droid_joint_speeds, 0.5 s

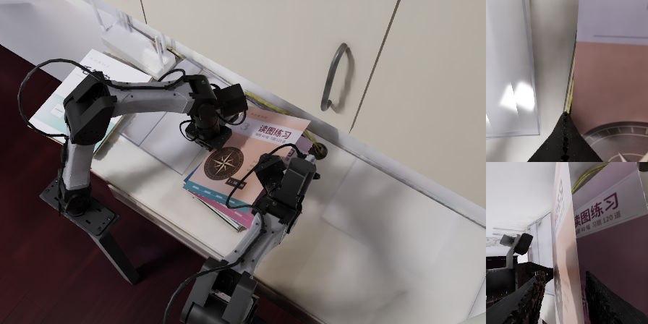R joints 6 71 39 -8 -35 45, 324 -118 145, 56 63 -54, -9 -60 -80, 41. L joints -33 111 85 -61 1 -36, 313 48 66, 3 -4 -100, 5 -100 4, 0. Camera -168 -391 1266, 37 26 -89, 58 -82 0

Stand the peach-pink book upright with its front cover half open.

[-0.04, 0.20, 0.18, -0.36, -0.26, -0.25, 0.57, 0.01, 0.01, 0.01, -0.02, 0.00, 0.00, 1.00]
